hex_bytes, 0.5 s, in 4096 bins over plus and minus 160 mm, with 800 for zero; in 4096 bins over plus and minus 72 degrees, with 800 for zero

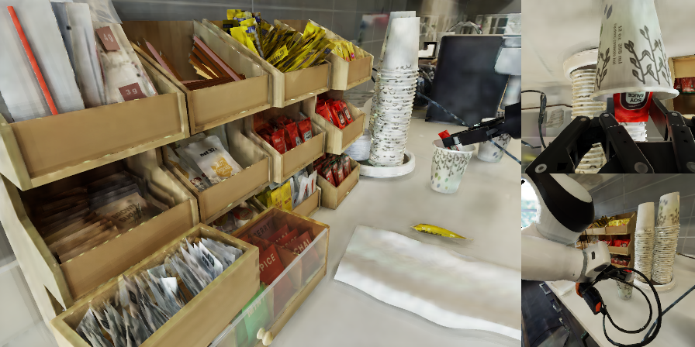R 442 249 706, -59 50 64, -74 -2 -67, 44. Camera 375, -1 42 91, 100 2 0

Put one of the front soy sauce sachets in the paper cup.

8147FF80580080080868B
